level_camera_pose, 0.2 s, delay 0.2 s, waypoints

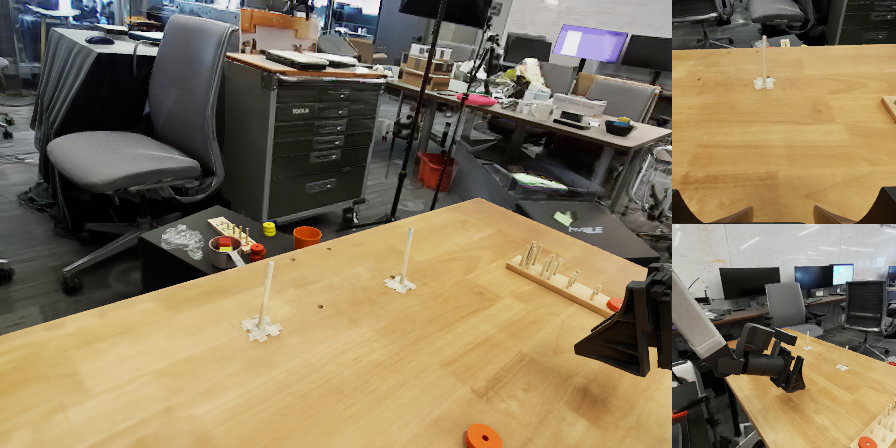R 369 321 415, -59 44 68, 76 1 65, 53. Camera 385, 6 43 90, 99 -13 0
R592580354441544568576501565053

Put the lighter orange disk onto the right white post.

R580580339429543557563500578053
